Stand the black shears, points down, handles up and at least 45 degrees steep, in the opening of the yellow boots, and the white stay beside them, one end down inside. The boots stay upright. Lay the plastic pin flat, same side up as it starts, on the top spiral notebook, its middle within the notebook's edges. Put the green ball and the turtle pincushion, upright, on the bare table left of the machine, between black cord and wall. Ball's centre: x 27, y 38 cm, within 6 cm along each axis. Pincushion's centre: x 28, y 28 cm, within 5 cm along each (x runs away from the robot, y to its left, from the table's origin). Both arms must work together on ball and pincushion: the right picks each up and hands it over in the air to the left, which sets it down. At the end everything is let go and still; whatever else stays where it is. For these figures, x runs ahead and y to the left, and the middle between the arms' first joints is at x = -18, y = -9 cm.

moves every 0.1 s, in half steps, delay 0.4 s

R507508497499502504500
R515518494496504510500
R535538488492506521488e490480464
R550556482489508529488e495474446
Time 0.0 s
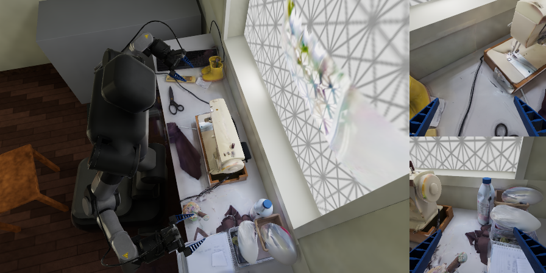C563 R501776287586525545546499411101e401764307 L482780488576559472467498406101e383755467

R556578481485510540481
R566584479483512544486
R577580478483510544480
R579580479483512544486
R572570480484510536484
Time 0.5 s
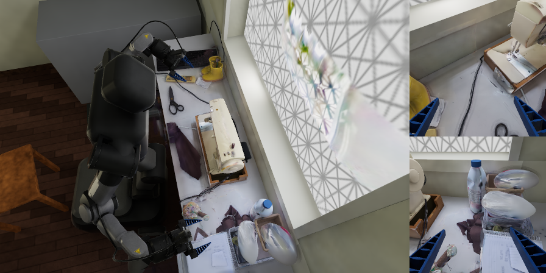C563 R509787283583543536539502408088e403761300 L482780488576559472467498406101e383755467

R563560486488506533490
R542542489492506523491
R531522497494502513500
R512512500497502506500
R506502501
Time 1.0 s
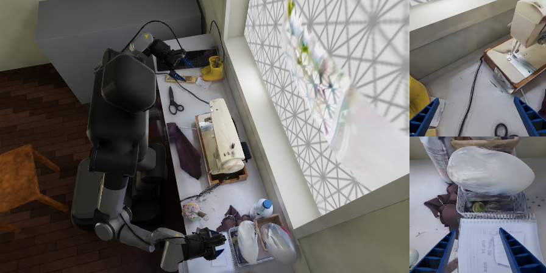C563 R526808275563576518526501403059e420760287 L482780488576559472467498406101e383755467

hold
hold
hold
R505508505499500508500
R511512508498500512500
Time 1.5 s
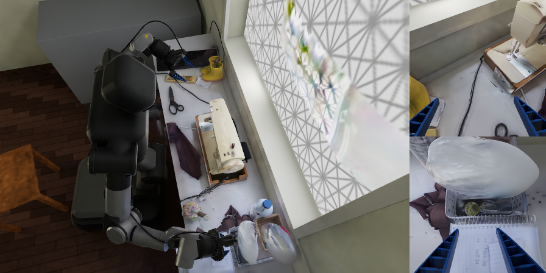C563 R531812274557581513524500403053e431759285 L482780488576559472467498406101e383755467

R531518519494498521500
R542532527493498531500
R552546529494496521500e592478497
R549562520496498512500e572486508
R531568509499500508500
R529560511
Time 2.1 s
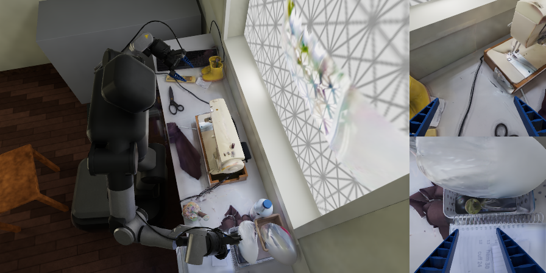C563 R533817276545589511523500403053e438758284 L482780488576559472467498406101e383755467

R519542507
R511528508
R508512503500500500468
R504504503500500500468
R502500500500498500481
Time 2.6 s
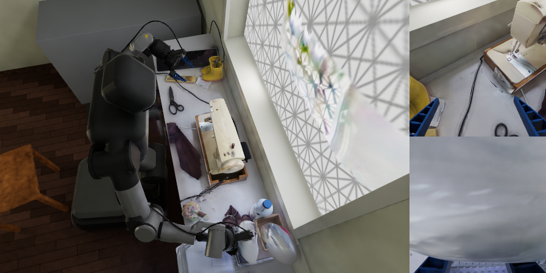C563 R543832280537592509524500403053e454756287 L482780488576559472467498406101e383755467

R500500502500498500490
R500500502500500500490
R500500500500500500490
R500500500
hold
